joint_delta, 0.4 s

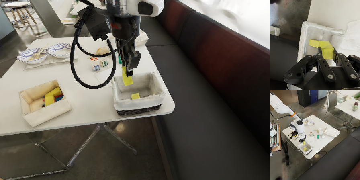R joints -27 22 -15 -117 8 140 3, 451 -395 156, 1 -2 -100, 76 65 -1, 30. Camera 114 -511 408, 70 18 -69, 28 -96 2

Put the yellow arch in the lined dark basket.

R488582512489562586544471
